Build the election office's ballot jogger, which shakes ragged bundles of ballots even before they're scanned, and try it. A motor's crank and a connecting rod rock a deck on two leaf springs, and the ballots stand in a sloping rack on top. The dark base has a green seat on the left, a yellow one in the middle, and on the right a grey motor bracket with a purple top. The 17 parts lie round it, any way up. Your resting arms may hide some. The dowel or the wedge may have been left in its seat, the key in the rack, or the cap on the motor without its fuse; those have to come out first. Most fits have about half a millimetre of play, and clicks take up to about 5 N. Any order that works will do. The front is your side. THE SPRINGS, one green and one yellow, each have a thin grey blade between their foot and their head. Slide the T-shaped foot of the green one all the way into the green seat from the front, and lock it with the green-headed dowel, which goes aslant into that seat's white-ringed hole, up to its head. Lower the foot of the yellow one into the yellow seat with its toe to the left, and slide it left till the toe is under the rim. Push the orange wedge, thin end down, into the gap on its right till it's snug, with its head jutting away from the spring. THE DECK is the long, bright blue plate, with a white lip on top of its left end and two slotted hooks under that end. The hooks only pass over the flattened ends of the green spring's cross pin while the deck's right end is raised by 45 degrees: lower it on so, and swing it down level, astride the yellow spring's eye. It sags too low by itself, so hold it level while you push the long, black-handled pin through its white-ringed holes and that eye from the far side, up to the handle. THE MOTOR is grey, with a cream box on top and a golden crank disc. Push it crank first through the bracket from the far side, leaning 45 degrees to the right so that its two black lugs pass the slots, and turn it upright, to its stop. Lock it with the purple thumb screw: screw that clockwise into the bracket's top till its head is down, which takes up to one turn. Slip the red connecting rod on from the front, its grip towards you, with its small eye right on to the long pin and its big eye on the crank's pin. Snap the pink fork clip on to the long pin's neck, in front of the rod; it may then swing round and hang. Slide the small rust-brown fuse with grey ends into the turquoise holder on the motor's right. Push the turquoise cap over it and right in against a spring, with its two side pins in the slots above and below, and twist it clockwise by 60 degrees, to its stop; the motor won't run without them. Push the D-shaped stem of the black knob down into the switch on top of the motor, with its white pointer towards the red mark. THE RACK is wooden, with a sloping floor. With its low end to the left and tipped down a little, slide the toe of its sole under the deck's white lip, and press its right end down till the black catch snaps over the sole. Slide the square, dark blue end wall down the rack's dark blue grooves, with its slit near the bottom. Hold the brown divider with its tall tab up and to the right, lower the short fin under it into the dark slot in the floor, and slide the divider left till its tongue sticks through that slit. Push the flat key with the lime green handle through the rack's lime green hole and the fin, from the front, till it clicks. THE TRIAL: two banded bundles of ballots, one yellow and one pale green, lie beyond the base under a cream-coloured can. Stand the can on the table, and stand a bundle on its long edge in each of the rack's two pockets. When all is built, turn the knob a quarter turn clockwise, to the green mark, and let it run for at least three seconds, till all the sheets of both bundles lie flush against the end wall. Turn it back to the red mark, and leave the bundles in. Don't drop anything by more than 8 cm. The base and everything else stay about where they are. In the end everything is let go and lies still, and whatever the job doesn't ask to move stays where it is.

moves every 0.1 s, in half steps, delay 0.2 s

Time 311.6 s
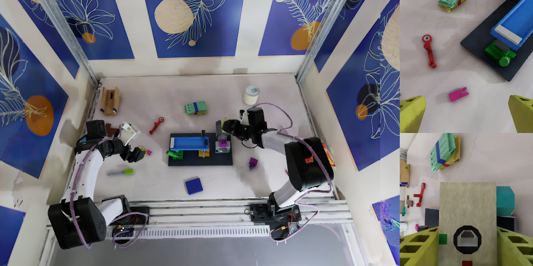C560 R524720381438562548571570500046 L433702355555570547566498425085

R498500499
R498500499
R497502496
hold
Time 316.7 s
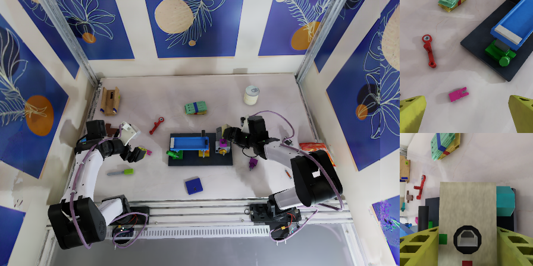C560 R524719371439562550571570500046 L433702355555570547566498425085

hold
R504510491494500488490
R509520486491502478490
R514524485489502462490
R521526483488504446490
R522524482486504436490
R523524480487504430490
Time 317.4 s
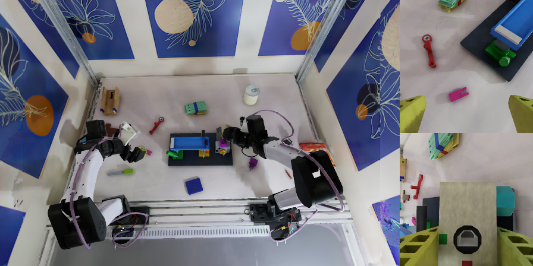C560 R524719371443566550575566500046 L433702355555570547566498425085

R523522480488504428490
R525520481488504428490
R523518484490504429490
R525516485490504429490
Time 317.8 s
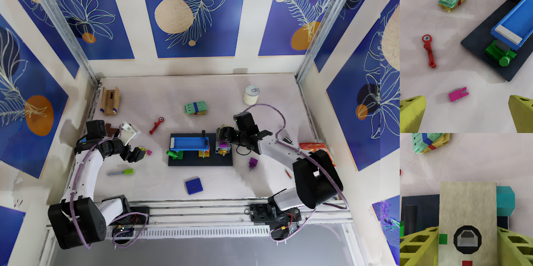C560 R523718371461578549589545499046 L433702355555570547566498425085

R521512488492504428490
R519510489494504429490
R513506491495502436490
R510504494498502444490
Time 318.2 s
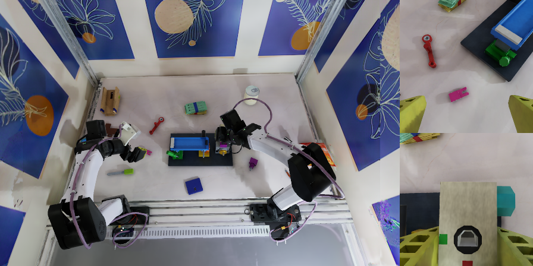C560 R521718371482586549598521500046 L433702355555570547566498425085

R513504495498502457490
R510502498501502465490
R504500500501502470490
R504500500502502472490
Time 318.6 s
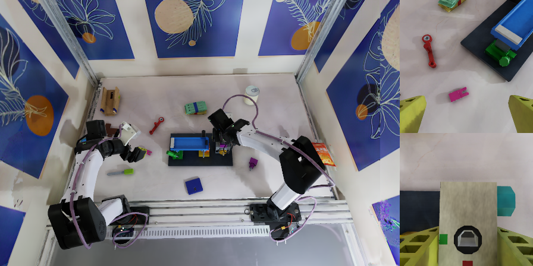C560 R520718371497588548600503501046 L433702355555570547566498425085

R499500502502502477490
R496498505502500481490
R495498506502500486490
R497498507504502491490
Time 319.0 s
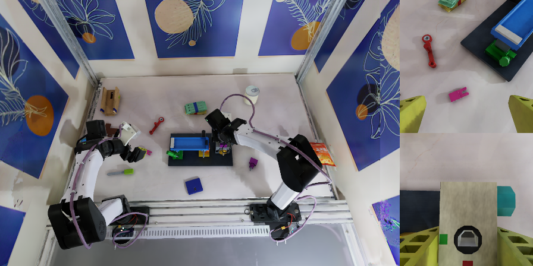C560 R520718371501588548600499501046 L433702355555570547566498425085

R499498506503502493490
R504498506503502493490
R506498507503502493490
R504498506503502493490
R504498506503502493490
R504498506503502493490
R504498506503502493490
R504498506503502493490
R504498506503502493490
R504498506503502493490
R502498505503502493490
R502498505503502495490
R502498505503502495490
R502498505
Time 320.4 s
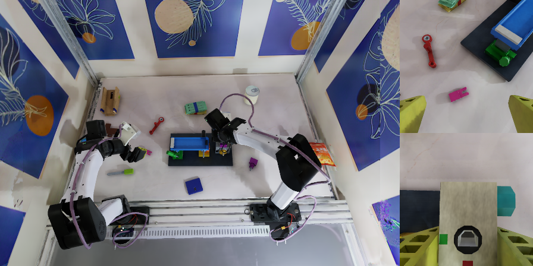C560 R520718371502588547600498501046 L433702355555570547566498425085

R502498505
R504498506
R502498505
R502500501503500499514
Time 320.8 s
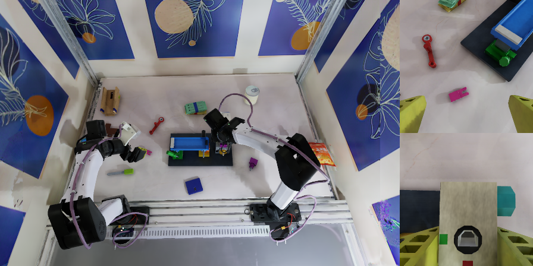C560 R520718371503588547600497500046 L433702355555570547566498425085

R501500498500500500514
R501500494498500499513
R507508486494500499500
R517508473491502496500
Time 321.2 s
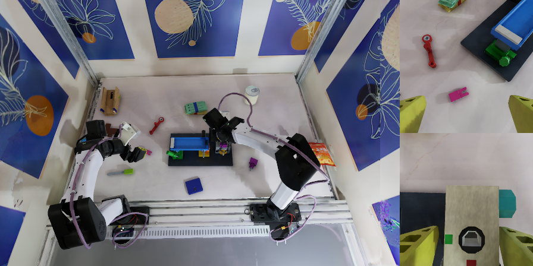C560 R519716372502587549600497501058 L433702355555570547566498425085

R520500463487502494500
R519482456487500494500
R520466450489500495500
R515460454494498499500
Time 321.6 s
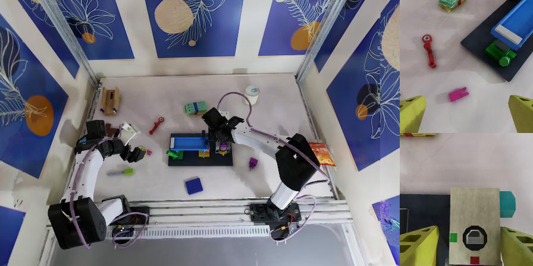C560 R518715372503587549600496500059 L433702355555570547566498425085

R509462462496498503500
R512480470495498502500
R519500474490500498500
R524514474487500494500
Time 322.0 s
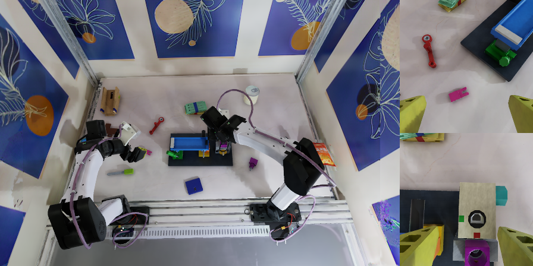C560 R517707369501586551600498501059 L433702355555570547566498425085

R524516474489500495500
R522516477489500495500
R522516477489500495500
R521514479491500496500
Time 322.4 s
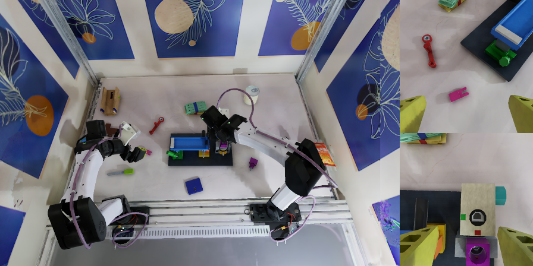C560 R517706368501586551600499501059 L433702355555570547566498425085

R518514482492500498500
R514514485492500498500
R510516489492500498500
R503514493
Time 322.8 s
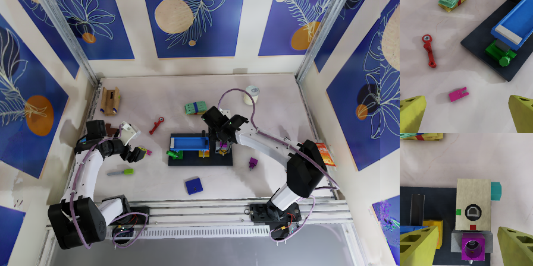C560 R518706366502587550600497501059 L433702355555570547566498425085

R501510498
R500508500
R499504502
R501504503
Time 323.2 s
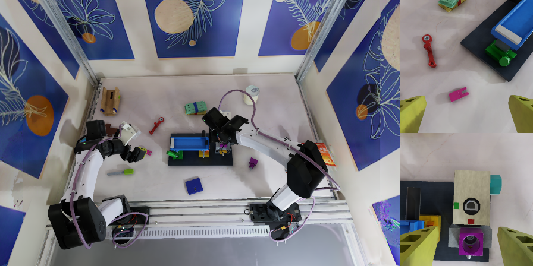C560 R519707365502588547600497502059 L433702355555570547566498425085

R501504503
R501504503
R499504502
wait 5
R515504487489504495500
R531504473480506491500
R550490460468512487500
R563472452460516486500
R563452457457522488500
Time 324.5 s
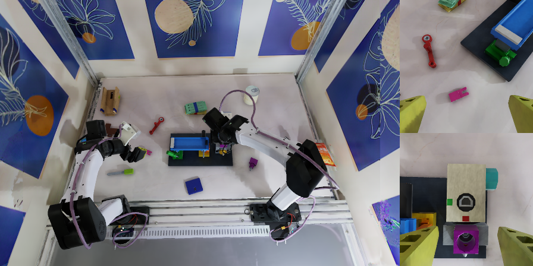C560 R521709363505591542600494500059 L433702355555570547566498425085

R566446454454524489500
R564454453453524491500
R562462454455524492500
R557488459456524495500
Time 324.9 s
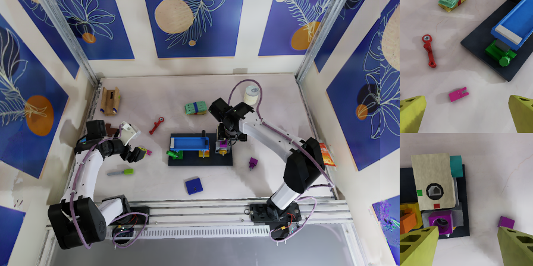C560 R530703360513596525599489489059 L433702355555570547566498425085

R553508463459524498500
R553534463458526500500
R550548464460526501500
R552560461458526500500
